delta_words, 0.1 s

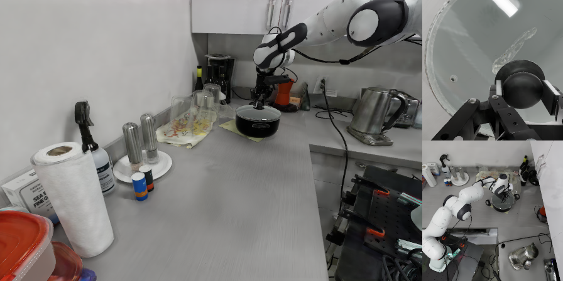R 265 347 1058, -3 100 8, -90 1 -44, 46. Camera 501, 1 47 88, 100 -2 0

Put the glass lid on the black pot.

R down 5 near 2 tipaway 1 tipleft 1 close 40
